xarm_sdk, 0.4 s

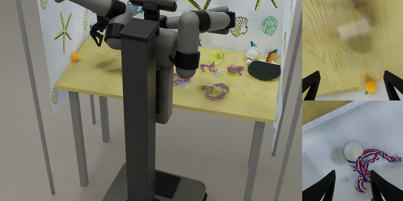R 317 114 85, 1 1 -100, 58 81 1, 49. L 319 353 134, 0 0 -100, -98 18 0, 89. Base. Camera -1504 -576 1332, 74 28 -61, 35 -94 0
right.set_servo_cartesian([316.5, 114.3, 84.7, 179.2, 0.0, 144.5])
right.set_gripper_position(458)
left.set_servo_cartesian([319.2, 353.3, 133.6, -179.9, 0.0, -100.4])
left.set_gripper_position(841)
base.move(0.0, 0.0, 0.0)

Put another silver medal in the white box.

right.set_servo_cartesian([351.7, 10.9, 111.0, 179.9, 0.9, 123.3])
right.set_gripper_position(505)
left.set_servo_cartesian([319.2, 353.3, 133.6, -180.0, 0.0, -100.4])
base.move(-0.1, 0.2, 0.0)
